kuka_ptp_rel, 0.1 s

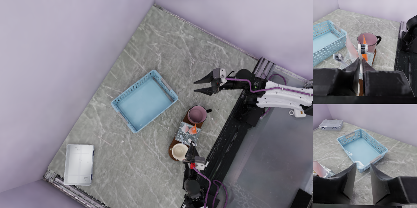R joints 14 46 31 10 -18 -1, 299 -179 248, 85 52 -9, 52 -85 -1, 33. L joints -39 49 15 30 28 0, 182 50 187, 38 -92 -5, -92 -38 2, 6. Camera 337 130 1233, 8 -15 -99, -86 -50 1

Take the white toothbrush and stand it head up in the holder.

R: GRIP(33.9)
L: PTP_REL {A1 0.06, A2 0.44, A3 -0.51, A4 1.30, A5 0.03, A6 -0.10}
L: GRIP(0.0)
